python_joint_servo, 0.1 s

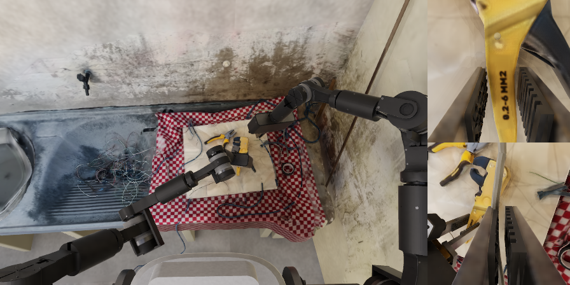R joints 18 84 -49 -67 144 45 19, 574 -182 254, 7 28 -96, 26 -93 -26, 5. L joints -118 -115 152 -77 -8 88 -55, 505 -108 143, 25 -32 -92, -26 -93 26, 21. Camera 28 -23 1285, 45 1 -89, -2 -100 -2
right.servo_j([0.322, 1.474, -0.858, -1.170, 2.517, 0.790, 0.330])
right.gripper.move(0.005)
left.servo_j([-2.057, -2.009, 2.650, -1.342, -0.135, 1.532, -0.965])
left.gripper.move(0.021)

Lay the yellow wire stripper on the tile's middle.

right.gripper.move(0.000)
left.servo_j([-2.104, -2.011, 2.664, -1.276, -0.194, 1.506, -1.081])
left.gripper.move(0.000)
